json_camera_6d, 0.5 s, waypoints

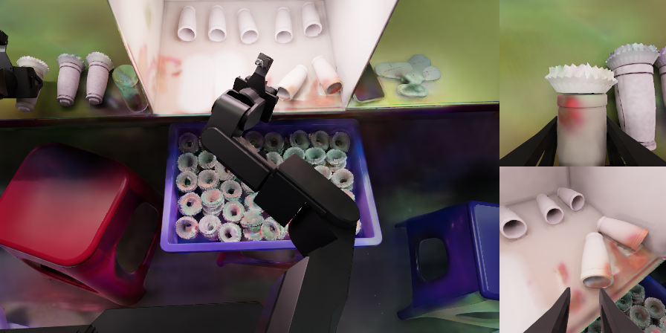R 47 -182 818, 48 -46 74, 84 50 -23, 29. L -527 -200 840, -2 -22 98, 100 0 2, 46. Camera 750, 3 -42 -91
{"right": {"position": [0.047, -0.182, 0.818], "rotation": [0.267, -0.731, -0.628, 0.836, 0.500, -0.226], "gripper": 0.029}, "left": {"position": [-0.527, -0.200, 0.840], "rotation": [0.001, -0.976, -0.216, 1.000, -0.004, 0.019], "gripper": 0.046}}

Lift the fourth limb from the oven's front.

{"right": {"position": [0.042, -0.177, 0.825], "rotation": [0.293, -0.735, -0.611, 0.835, 0.508, -0.211], "gripper": 0.030}, "left": {"position": [-0.534, -0.216, 0.865], "rotation": [-0.016, -0.982, -0.186, 0.999, -0.024, 0.040], "gripper": 0.001}}
